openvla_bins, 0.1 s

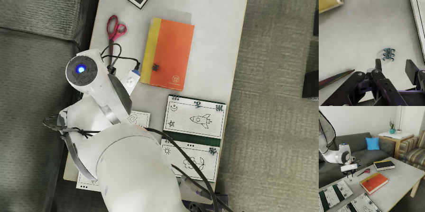R -185 -62 901, -4 5 100, -50 86 -6, 42. Camera 965, 5 -5 -100

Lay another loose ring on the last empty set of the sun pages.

127 129 128 129 128 128 121
